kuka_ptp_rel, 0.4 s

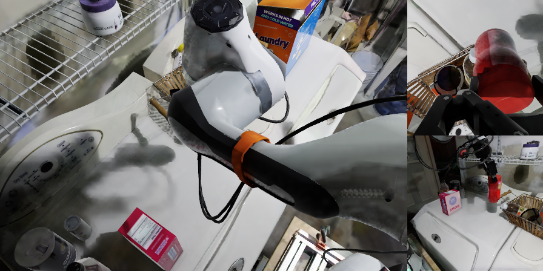R joints -16 -27 -3 -134 -12 127 24, 455 -195 264, 26 -24 -93, 61 79 -3, 63. Camera 175 163 790, 34 -46 -82, -79 -61 1

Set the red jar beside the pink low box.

PTP_REL {A1 4.79, A2 -9.77, A3 3.64, A4 -11.85, A5 1.73, A6 1.88, A7 1.02}
GRIP(23.6)
